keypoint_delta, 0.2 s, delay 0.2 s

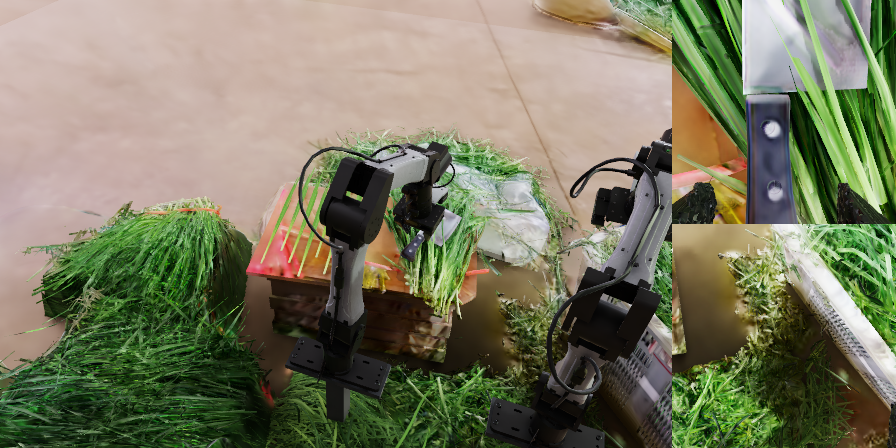R 538 661 751, 19 87 45, 93 -1 -37, 94. L 195 858 957, 11 97 20, 84 2 -54, 51. Camera 976, 0 65 76, 100 0 0

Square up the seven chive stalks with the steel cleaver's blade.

L503516506484505494483498492
